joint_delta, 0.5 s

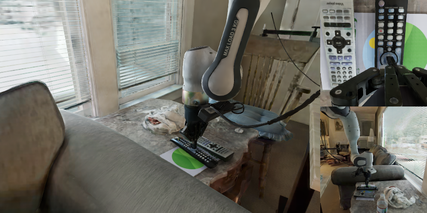R joints 26 47 -2 -124 13 168 29, 464 197 50, -6 2 -100, 28 96 0, 0. Camera 219 794 491, 50 -76 -41, -83 -55 1

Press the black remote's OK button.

R479451496435502521489500
